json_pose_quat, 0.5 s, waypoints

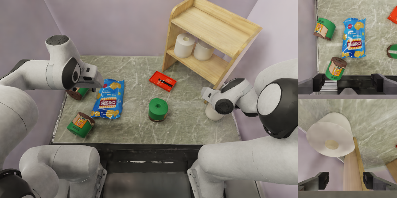R 382 -406 178, 62 -35 -70, 50 87 1, 59. L 326 303 315, -1 2 -100, -2 -100 -2, 78. Camera -102 18 952, 51 -3 -86, -1 -100 3
{"right": {"position": [0.382, -0.406, 0.178], "rotation": [0.375, 0.240, 0.891, -0.094], "gripper": 0.059}, "left": {"position": [0.326, 0.303, 0.315], "rotation": [0.008, -1.000, 0.011, 0.004], "gripper": 0.078}}

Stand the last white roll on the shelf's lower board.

{"right": {"position": [0.376, -0.404, 0.118], "rotation": [0.369, 0.243, 0.891, -0.100]}}
